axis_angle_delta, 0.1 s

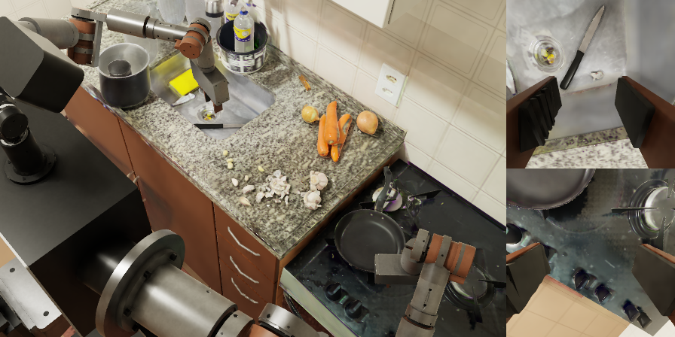R 457 -454 203, 27 0 -96, 62 -77 17, 72. L 555 306 148, 6 -3 -100, -22 -98 2, 46. Camera -138 -552 1285, 42 42 -80, 71 -71 0

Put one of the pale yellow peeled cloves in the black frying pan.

right position: 0.0 0.0 0.0; rotation: 0.09 -0.99 -0.08 0.1
left position: -1.0 2.9 7.6; rotation: 0.96 0.28 0.02 1.1; gripper: 4.6
